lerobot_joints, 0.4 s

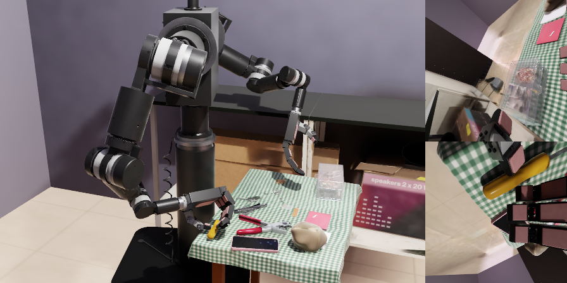R joints 74 -69 -151 -67 -144 54 113, 170 -284 31, 23 57 -79, 97 -18 15, 21, tips -22 92 161, -31 125 154, -40 130 117, -38 150 92. L joints 29 80 143 76 103 97 135, 569 200 193, 37 42 -83, -8 90 42, 117, tips -34 -91 164, 54 -218 212, 50 -245 187, 46 -262 153. Torso joints 11. Base. Camera 311 -1830 945, -10 93 -34, 99 10 0
{"right_j1.pos": 74.2, "right_j2.pos": -68.9, "right_j3.pos": -151.2, "right_j4.pos": -66.5, "right_j5.pos": -144.5, "right_j6.pos": 54.1, "right_j7.pos": 112.9, "right_grip.pos": 18, "right_thumb_x.pos": -21.5, "right_thumb_y.pos": 92.4, "right_thumb_z.pos": 160.5, "right_index_x.pos": -30.9, "right_index_y.pos": 125.4, "right_index_z.pos": 154.1, "right_middle_x.pos": -40.1, "right_middle_y.pos": 130.4, "right_middle_z.pos": 116.7, "right_ring_x.pos": -37.9, "right_ring_y.pos": 150.3, "right_ring_z.pos": 92.5, "left_j1.pos": 29.4, "left_j2.pos": 79.5, "left_j3.pos": 142.8, "left_j4.pos": 76.1, "left_j5.pos": 103.1, "left_j6.pos": 97.3, "left_j7.pos": 135.5, "left_grip.pos": 96, "left_thumb_x.pos": -34.1, "left_thumb_y.pos": -91.2, "left_thumb_z.pos": 163.8, "left_index_x.pos": 53.7, "left_index_y.pos": -218.1, "left_index_z.pos": 211.8, "left_middle_x.pos": 50.4, "left_middle_y.pos": -244.8, "left_middle_z.pos": 186.5, "left_ring_x.pos": 46.3, "left_ring_y.pos": -261.5, "left_ring_z.pos": 153.4, "t1.pos": 10.8, "forward.pos": 0.0, "left.pos": 0.0, "turn_left.pos": 0.0}

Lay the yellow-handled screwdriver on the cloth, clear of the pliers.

{"right_j1.pos": 74.4, "right_j2.pos": -70.4, "right_j3.pos": -150.2, "right_j4.pos": -63.0, "right_j5.pos": -146.9, "right_j6.pos": 55.6, "right_j7.pos": 115.0, "right_grip.pos": 17, "right_thumb_x.pos": -22.0, "right_thumb_y.pos": 92.5, "right_thumb_z.pos": 160.1, "right_index_x.pos": -30.9, "right_index_y.pos": 125.6, "right_index_z.pos": 154.3, "right_middle_x.pos": -40.0, "right_middle_y.pos": 130.6, "right_middle_z.pos": 116.9, "right_ring_x.pos": -38.0, "right_ring_y.pos": 150.0, "right_ring_z.pos": 92.2, "left_j1.pos": 29.4, "left_j2.pos": 79.5, "left_j3.pos": 142.8, "left_j4.pos": 76.1, "left_j5.pos": 103.1, "left_j6.pos": 97.3, "left_j7.pos": 135.5, "left_grip.pos": 96, "left_thumb_x.pos": -34.3, "left_thumb_y.pos": -91.1, "left_thumb_z.pos": 164.0, "left_index_x.pos": 54.2, "left_index_y.pos": -218.3, "left_index_z.pos": 211.9, "left_middle_x.pos": 50.7, "left_middle_y.pos": -244.9, "left_middle_z.pos": 186.6, "left_ring_x.pos": 46.9, "left_ring_y.pos": -261.7, "left_ring_z.pos": 153.5, "t1.pos": 10.8, "forward.pos": -0.1, "left.pos": -0.1, "turn_left.pos": 0.0}
